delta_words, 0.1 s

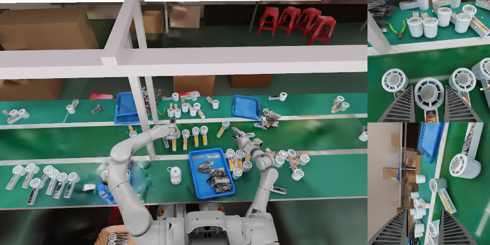R 359 1090 793, -31 38 87, 13 93 -35, 64. L -65 1152 829, 2 83 55, 100 1 -6, 60. Camera 1242, 0 78 63, 100 -1 0

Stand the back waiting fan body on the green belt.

R right 0 open 1 L right 2 down 15 away 10 tipaway 0 close 11
